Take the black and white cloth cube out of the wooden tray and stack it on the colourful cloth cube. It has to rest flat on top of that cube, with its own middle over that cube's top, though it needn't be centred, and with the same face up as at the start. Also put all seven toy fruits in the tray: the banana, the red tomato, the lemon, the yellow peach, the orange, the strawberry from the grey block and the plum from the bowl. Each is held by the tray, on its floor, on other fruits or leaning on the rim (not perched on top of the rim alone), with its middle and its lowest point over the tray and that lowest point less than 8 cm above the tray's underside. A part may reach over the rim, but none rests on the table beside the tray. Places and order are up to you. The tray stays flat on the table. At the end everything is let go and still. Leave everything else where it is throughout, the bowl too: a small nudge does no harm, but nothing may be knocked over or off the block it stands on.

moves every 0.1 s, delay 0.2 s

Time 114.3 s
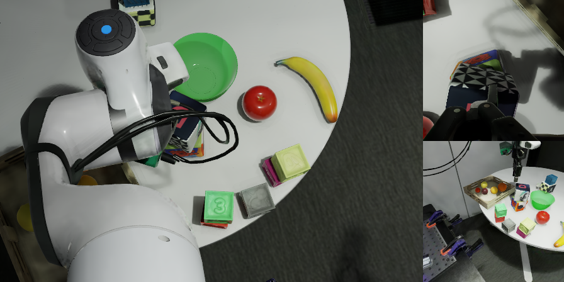C574 R471721327499600499404499527066e497602223

R538498530501484499500
R537500531502485499500
R538502531502485498500
R539504532501484498500
R538506532501484498500
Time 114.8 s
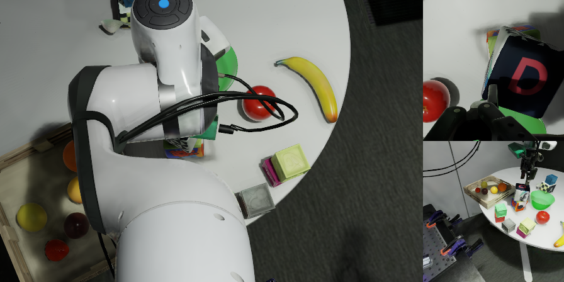C574 R485719333498600499401498511066e502602227

R539508534501485498500
R541510535501485498500
R540511534501485498500
R541512534501485498500
R542513534501485498500
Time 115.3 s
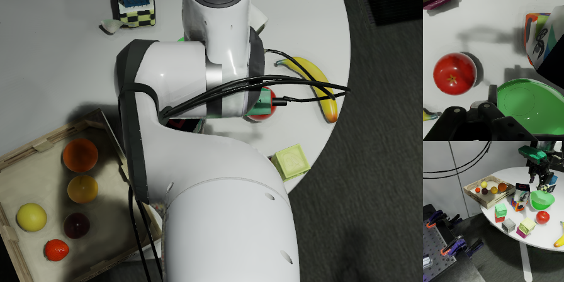C574 R502720340498600499400498491066e508604232

R541513533501486498500
R542514533501486498500
R542515533501486498500
R541516533501486498500
R542519532501487498500
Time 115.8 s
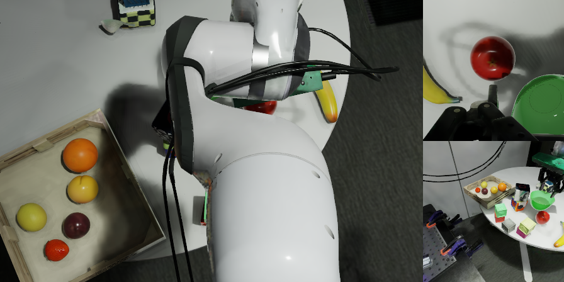C574 R517722346498600499403498476066e513608236

R543521532501487498500
R543522531501488498500
R543524531501489498500
R543527531501489498500
R541528530501490498500
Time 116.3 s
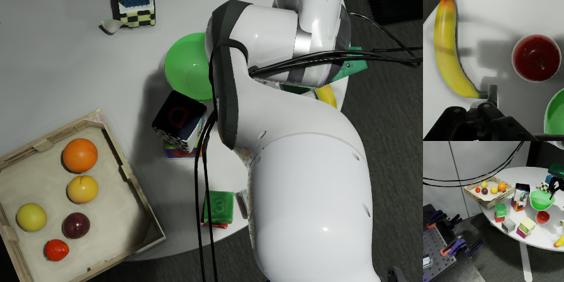C574 R534727352498600499408498461066e520616243

R539533529501490498500
R538537529501491498500
R536538527501492499500
R530539525501494499500
R523537523501495499500
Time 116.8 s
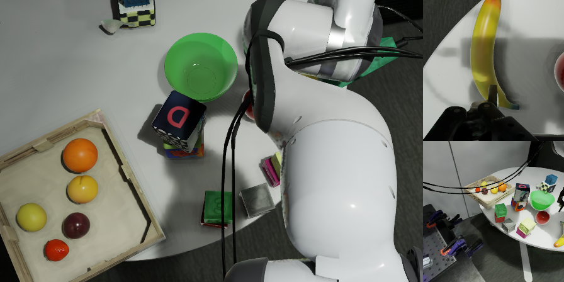C574 R546735356499600498412498452066e526624248

R517534521502496499500
R512529519502497499500
R510524518502498499500
R509521517502498499500
R508519516503499499500
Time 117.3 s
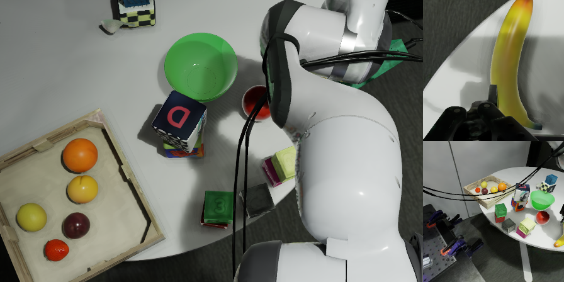C574 R552745358499600497414497449066e530633251

R507518514
R507518514
R507518515503499499500
R507517515503499499500
R507515515503499499500
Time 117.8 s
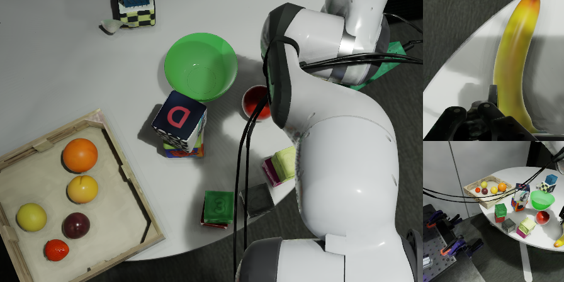C574 R552749359499600497414497448066e530636252

R507513515503499499500
R506511515503499499500
R506509514503499499500
R506509514503500499500
R506509513503500499500
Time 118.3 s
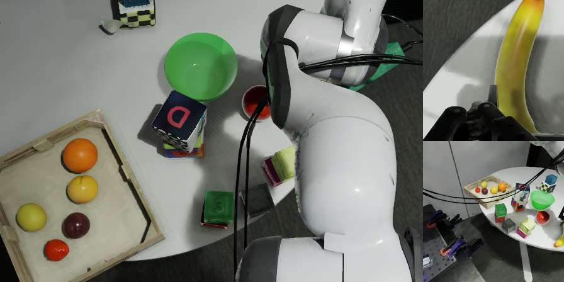C574 R552751359499600497415497448066e531639253

R506508512503500499500
R505505511503500499500
R502501509
R500498506
R498497503
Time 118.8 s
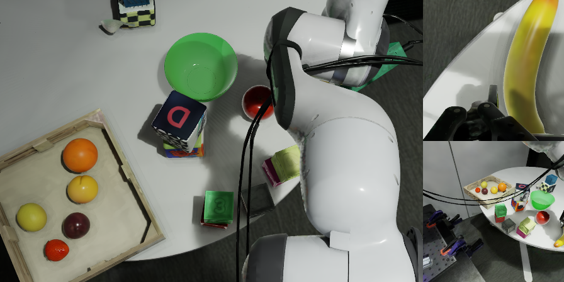C574 R554753362500600499415499447066e532641253

R498497501
hold
R500500498
R500500497
R500500497
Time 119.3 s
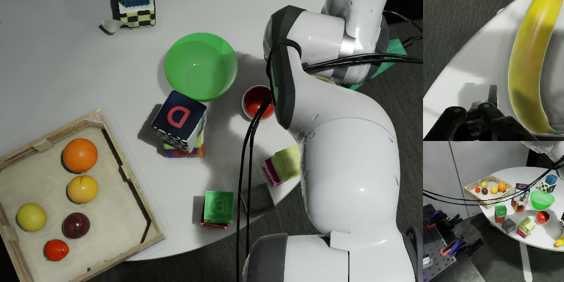C574 R554753363500600500415500447066e532642254

R500500497
R500500497
R500500497
R500500497
R500500498
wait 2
R500498499
R501498499
R502503499500501500500
R504508498500502500500
R504517500
R504524502
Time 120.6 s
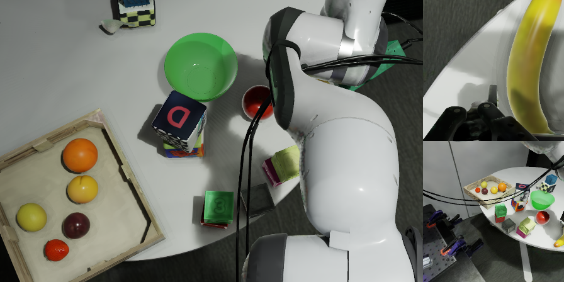C574 R554754362500600499415500448066e532643254

R503529504
R503531506
R503528508
R502523510
R502519510
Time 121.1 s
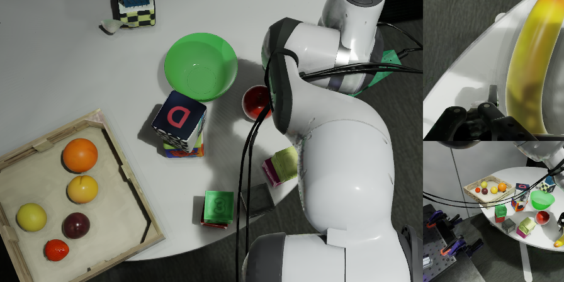C574 R554762360501600498414499449066e532646254

R502516509
R502514509
R501506507
R501500507
R501498506501501502460
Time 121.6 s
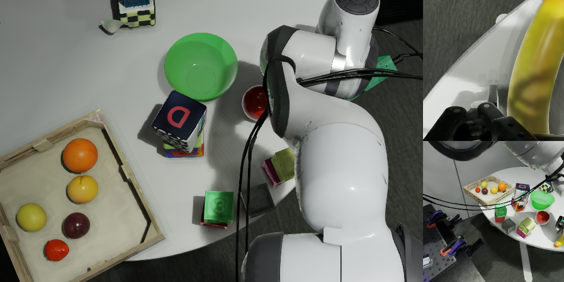C574 R555766360501600498414500449066e532649255

R501498506501501502460
R501499505501501502460
R500499505501501502460
R500499505501501502460
R500499504501501502465
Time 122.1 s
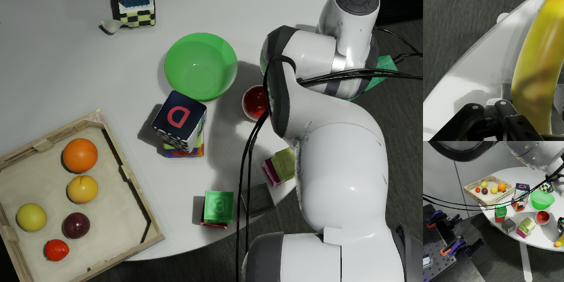C574 R555766361501600499414500449035e533649255

R499500504501500502467
R499501503500500502467
R497501503500500502467
R497502502
R497503500
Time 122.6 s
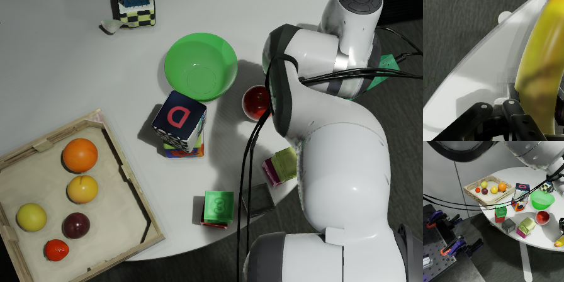C574 R555765362500600500414500450033e533650255

R498503499
R499503499
R500501499
hold
hold
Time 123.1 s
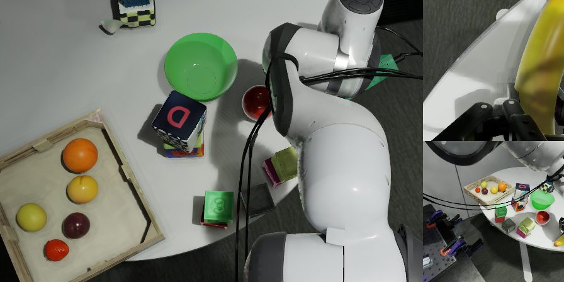C574 R555765362499600500414499450033e533651255

hold
hold
R500487499
R500474499
R494454496500501500490
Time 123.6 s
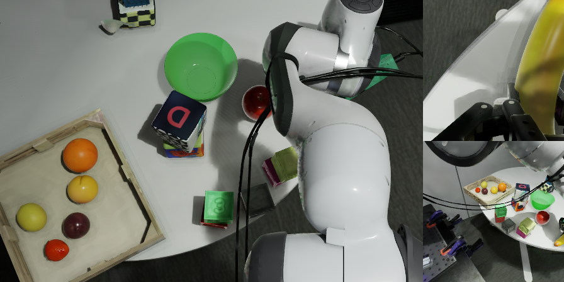C574 R555765362499600499414499449033e533649255

R488436492500502500490
R475430482499505499490
R463430472498507499490
R452439462497510499490
R449446455497512498490
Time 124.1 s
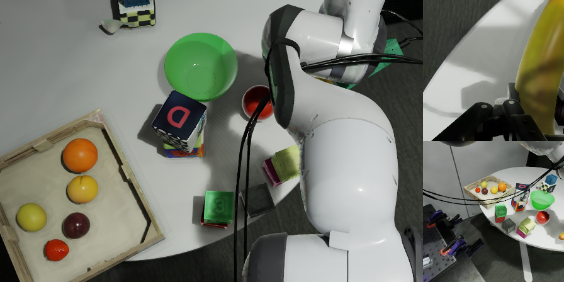C574 R550748365498600502413499450033e530640253

R454457452497513498490
R460464453498514498490
R468469456499513498490
R471473458500514497490
R471474460500514497490
